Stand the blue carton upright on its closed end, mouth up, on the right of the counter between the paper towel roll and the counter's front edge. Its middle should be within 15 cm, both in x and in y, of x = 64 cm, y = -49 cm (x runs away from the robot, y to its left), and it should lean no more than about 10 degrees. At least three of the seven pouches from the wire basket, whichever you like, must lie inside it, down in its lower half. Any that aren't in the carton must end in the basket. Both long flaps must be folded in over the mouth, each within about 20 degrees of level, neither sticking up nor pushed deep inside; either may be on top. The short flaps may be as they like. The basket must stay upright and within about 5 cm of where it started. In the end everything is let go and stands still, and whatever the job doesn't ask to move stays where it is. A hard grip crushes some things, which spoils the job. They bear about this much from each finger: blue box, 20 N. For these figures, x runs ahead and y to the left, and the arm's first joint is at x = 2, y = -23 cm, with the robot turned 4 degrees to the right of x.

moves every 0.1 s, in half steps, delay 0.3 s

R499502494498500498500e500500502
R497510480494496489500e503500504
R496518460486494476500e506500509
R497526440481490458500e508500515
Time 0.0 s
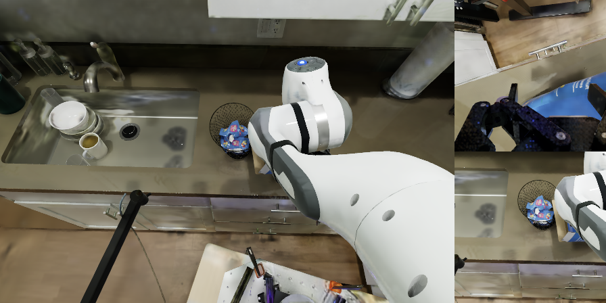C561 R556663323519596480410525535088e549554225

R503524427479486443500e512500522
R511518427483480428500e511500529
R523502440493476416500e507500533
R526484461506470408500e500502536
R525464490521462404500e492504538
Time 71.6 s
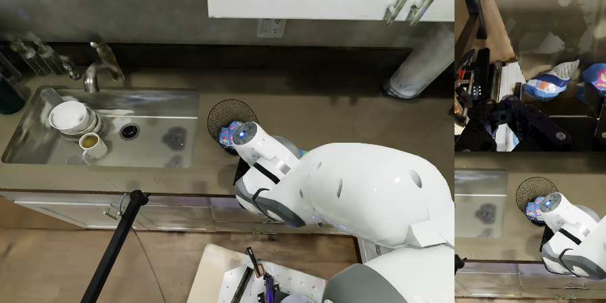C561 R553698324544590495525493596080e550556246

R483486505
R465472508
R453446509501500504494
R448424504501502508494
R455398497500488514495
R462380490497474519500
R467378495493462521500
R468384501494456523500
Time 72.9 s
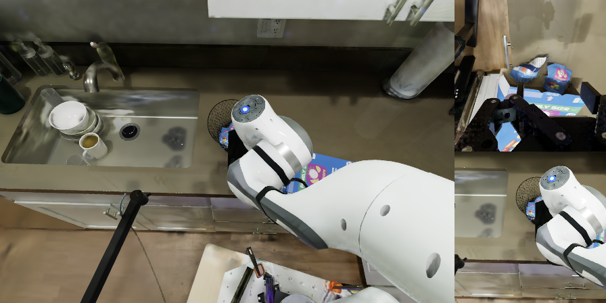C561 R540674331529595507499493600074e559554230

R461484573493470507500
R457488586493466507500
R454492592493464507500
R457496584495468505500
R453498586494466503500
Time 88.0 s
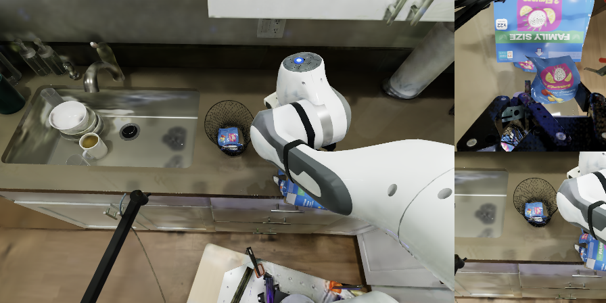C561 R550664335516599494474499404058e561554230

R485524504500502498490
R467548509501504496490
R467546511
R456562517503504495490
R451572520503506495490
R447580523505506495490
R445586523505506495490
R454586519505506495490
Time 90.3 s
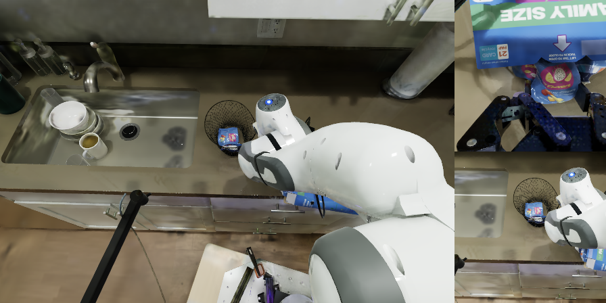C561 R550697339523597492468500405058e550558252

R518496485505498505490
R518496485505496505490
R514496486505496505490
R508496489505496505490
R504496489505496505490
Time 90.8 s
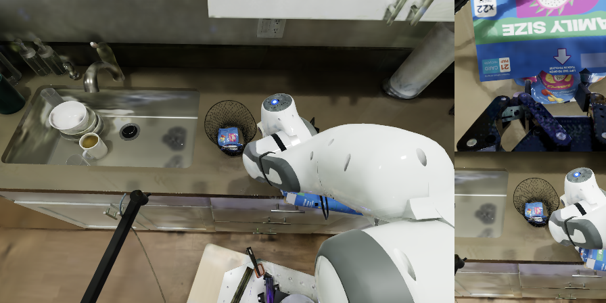C561 R553697338523597492468500405058e551558251

R502498489505496503490
R502498489505498503514
R502498489505498503513
R502498489505498503513
R501496492505498503505
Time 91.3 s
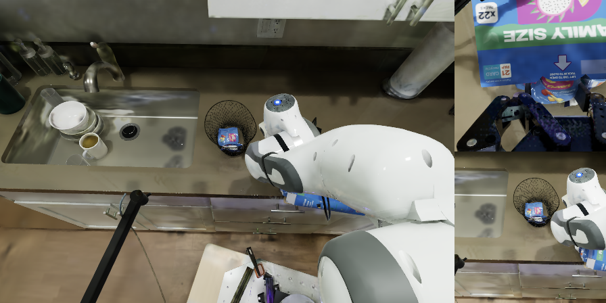C561 R554697338523597493468500405058e551558251

R499496494
hold
hold
R498502502
R499504504
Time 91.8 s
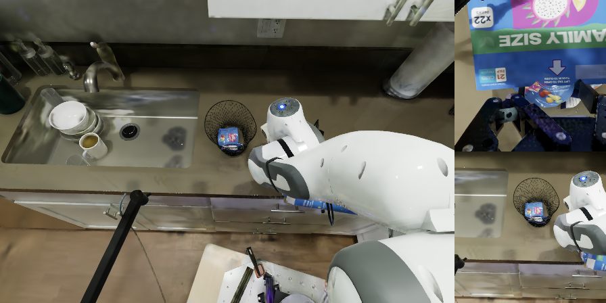C561 R554696336521598495469502405071e553557248

R499504504
R501504504
R501504504
R501504504
R501504504
R501504504
R501502504
R501502504
R501500504
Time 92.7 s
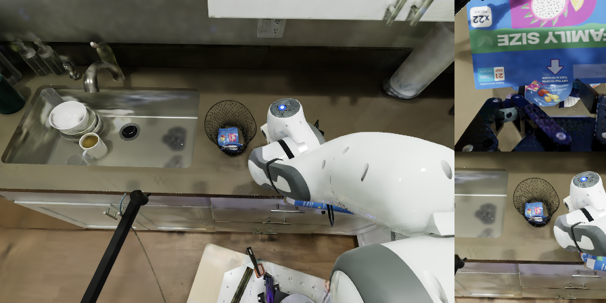C561 R554696336521598495469502405071e553557248

R501498504
R501498504
hold
hold
hold
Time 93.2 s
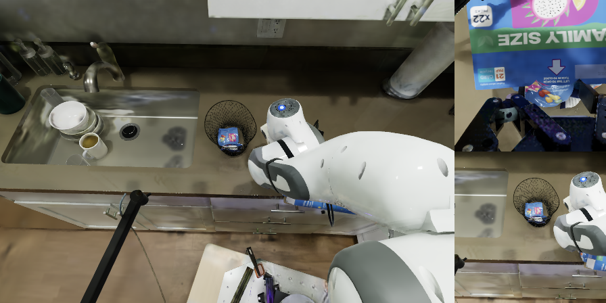C561 R554696336521598495469502405071e553557248

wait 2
R474498504498498500500
R449498510496496499500
R429498513496496499500
R419498513493496497500
R431506499491498497477
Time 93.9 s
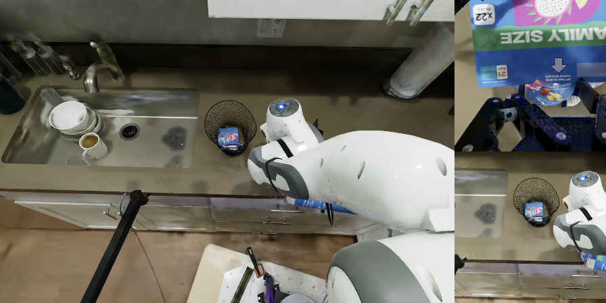C561 R552696337521598496471503404071e552557249

R445514486491500497477
R461520474491500497480
R470522466494502499490
R486516466494502499500
R499512466
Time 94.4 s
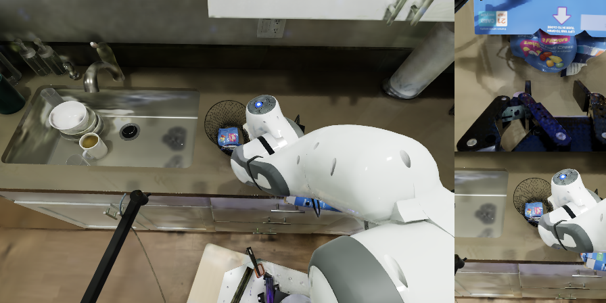C561 R542697339523597496476501403053e549558252

R513506468
R524502470
R534500472
R541496475
R541494477
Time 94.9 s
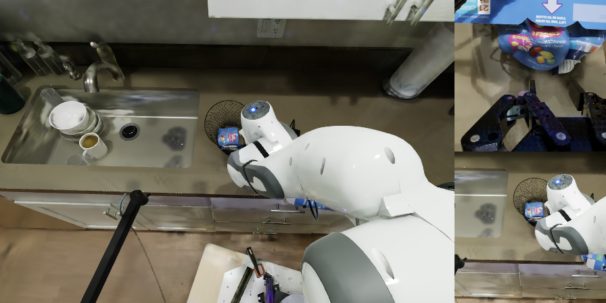C561 R541700336524597493477499403047e548559253

R537492478
R531490479
R521492480
R519492481
R519494481
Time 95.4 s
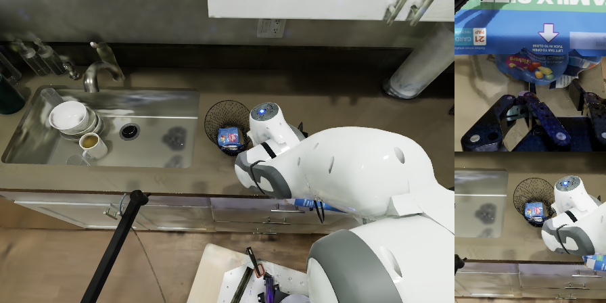C561 R548701334525597491475498403048e549559252

R523494482
R525494482
R520494483
R514494484
R510494484
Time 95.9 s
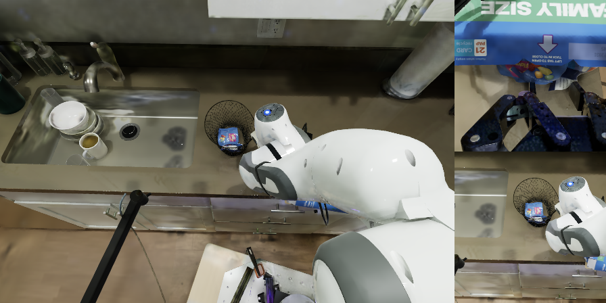C561 R550701333525597492475498403048e550558251

R506496485
R506496485
R502496488
R499496492
R496498499
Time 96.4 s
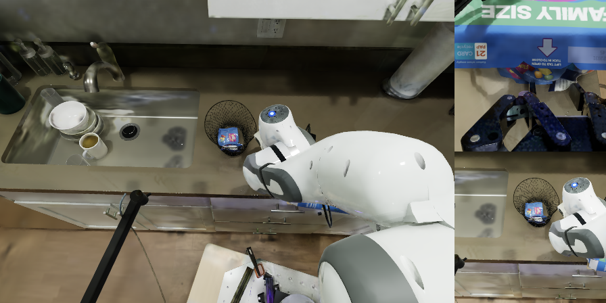C561 R552700332524597492476498403048e551558250

R496500503
R497502505
R497502505
R497502505
R499502504
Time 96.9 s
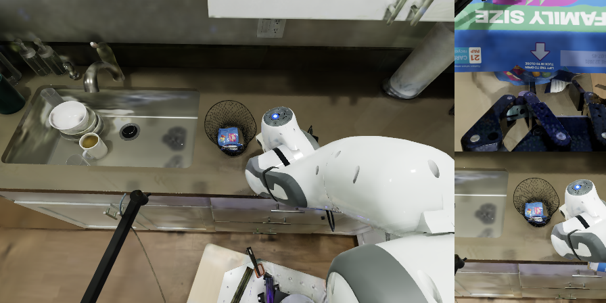C561 R552700330523597493476498403048e552557248

R499502504
R501502504
R501502504
R501502504
R489488506502502498500
R477474508505504495500
R474466500513508490540
R474460490518514485540
R482462475527518478538
